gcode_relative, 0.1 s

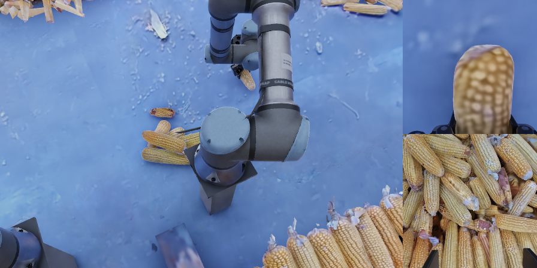R 368 -368 843, 46 -1 -89, 0 -100 1, 87. L -477 698 35, 0 0 -100, 1 100 0, 48. Camera 327 82 1410, -40 20 -90, 44 90 0

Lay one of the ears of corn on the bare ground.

T1 G91 G1 X0.0 Y0.0 Z0.0 A0.0 B0.0 C0.0 S87.6
T2 G91 G1 X-0.1 Y0.0 Z-2.9 A0.0 B0.0 C0.0 S7.9
